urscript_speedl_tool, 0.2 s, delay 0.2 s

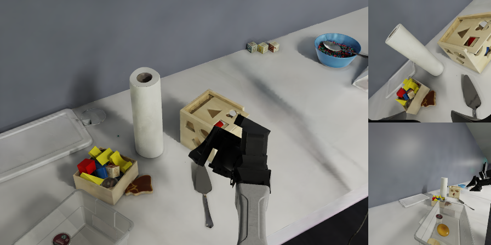R 44 870 811, -48 35 80, 75 64 17, 74. Camera 1067, 0 67 74, 100 0 0

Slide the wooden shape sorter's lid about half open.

speedl(in_tool([0.050, 0.085, 0.038, 0.09, 0.20, 0.43]), a=5)
rq_move(0)
